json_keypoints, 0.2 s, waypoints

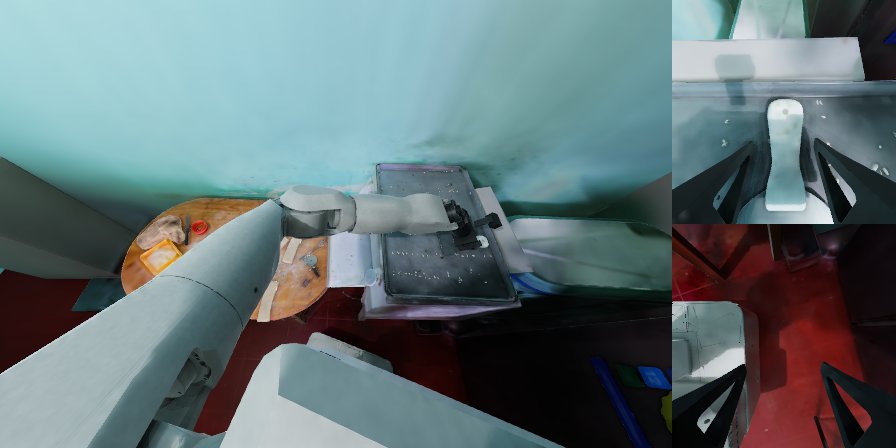R 46 -382 -235, 35 0 -94, -1 -100 0, 89. L 617 -268 272, 20 -68 -71, -96 -29 0, 71. Base. Head 18 58. Camera 141 73 922, 50 18 -85, 33 -94 -1
{"right": {"points": [3.4, -381.2, -122.8, 45.8, -327.0, -235.2, 45.2, -436.2, -235.1]}, "left": {"points": [592.5, -186.6, 356.5, 573.3, -280.8, 271.6, 660.4, -254.9, 271.7]}, "base": [0.0, 0.0, 0.000], "head": [0.313, 1.018]}

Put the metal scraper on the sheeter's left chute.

{"right": {"points": [3.4, -381.2, -122.9, 46.0, -327.1, -235.2, 45.4, -436.1, -235.1]}, "left": {"points": [591.7, -186.6, 353.3, 571.8, -280.8, 268.2, 659.8, -254.7, 268.2]}, "base": [-0.3, 0.1, -0.001]}
